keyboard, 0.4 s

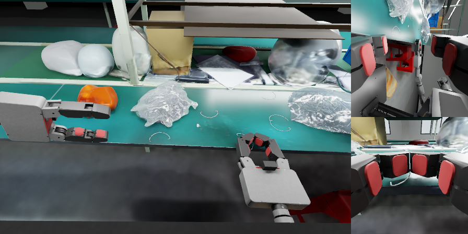R 324 565 438, 6 6 100, 100 0 -6, 2. L -258 463 401, 93 32 18, 32 -95 -1, 106. Base. Head 0 46. Camera 601, 0 72 69, 100 0 0

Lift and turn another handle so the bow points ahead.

R> a4 r6 j1 x2
